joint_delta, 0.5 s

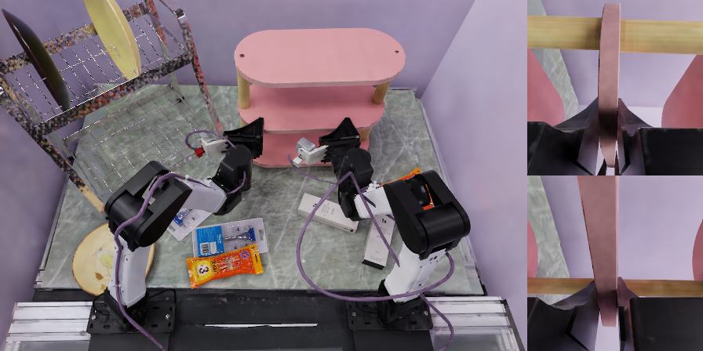R joints 18 101 34 67 10 -90, 453 -225 185, 99 14 -1, 1 0 100, 16. L joints -42 116 56 58 -38 -90, 455 5 185, 100 -6 -2, 1 0 100, 16. Camera -176 11 958, 52 -2 -85, -2 -100 1

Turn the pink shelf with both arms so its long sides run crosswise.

R472532550471454497493 L500535557477469504494
